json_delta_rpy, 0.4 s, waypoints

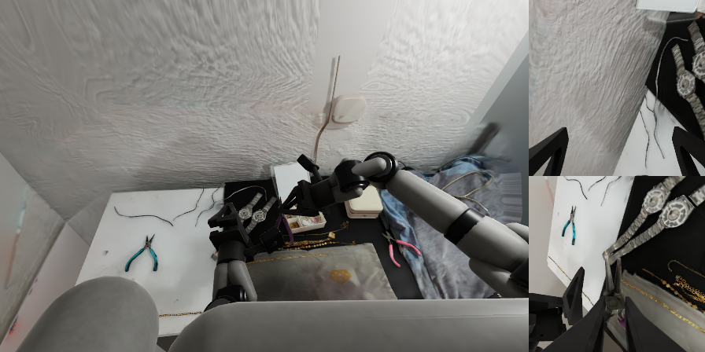R 451 5 160, 9 76 -65, 32 -64 -70, 15. L 423 126 162, 98 2 -21, -19 -29 -94, 85. Base. Camera 64 59 680, 70 0 -72, -1 -100 0

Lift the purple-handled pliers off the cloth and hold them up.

{"right": {"position": {"x": 40.4, "y": 39.6, "z": 0.0}, "rotation": {"roll": 11.4, "pitch": 7.6, "yaw": -15.5}, "grip": 0.00}, "left": {"position": {"x": 0.0, "y": 0.0, "z": -2.0}, "rotation": {"roll": -0.1, "pitch": 0.0, "yaw": 0.0}}, "base": {"forward": 0.0, "left": 0.1, "turn_left": 0.0}}
